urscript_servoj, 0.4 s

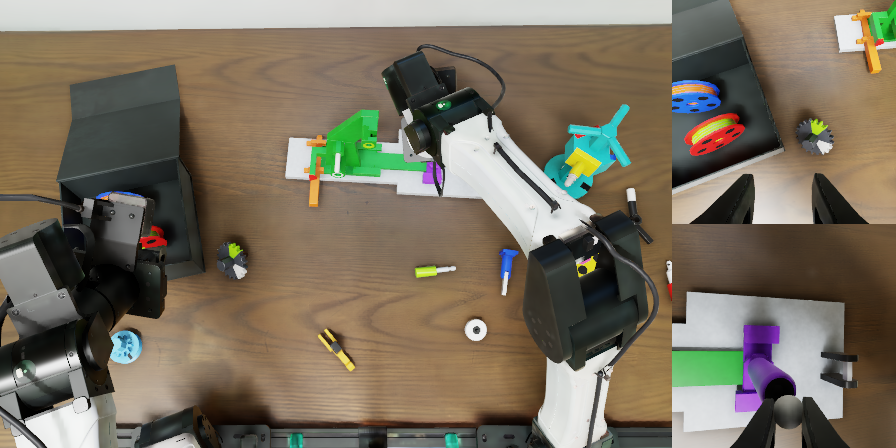R joints 25 120 97 -49 23 20, 458 -115 124, 42 -25 -87, -3 -96 26, 13. L joints 19 50 58 -61 19 24, 234 277 260, 65 -10 -75, -16 -99 -1, 27. Camera 42 40 915, 33 2 -94, 0 -100 -2
servoj([0.4391, 2.0916, 1.6919, -0.8631, 0.4080, 0.3525]) # right
rq_move(219) # right
servoj([0.3368, 0.8804, 1.0196, -1.0600, 0.3358, 0.4197]) # left
rq_move(181) # left

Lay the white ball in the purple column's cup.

servoj([0.4359, 2.1027, 1.6986, -0.8490, 0.4056, 0.3581]) # right
rq_move(255) # right
servoj([0.3349, 0.8788, 1.0282, -1.0697, 0.3335, 0.4160]) # left
rq_move(180) # left
